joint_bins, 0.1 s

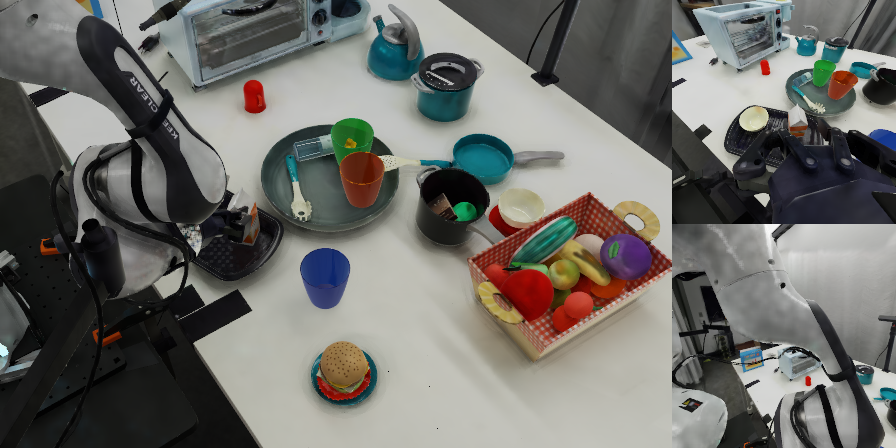R joints 42 5 -73 -164 105 126 18, 386 -66 125, 68 46 -57, 56 -83 0, 56. Camera 102 -756 982, 37 51 -78, 81 -58 0

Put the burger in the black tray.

132 118 125 132 114 151 133 172
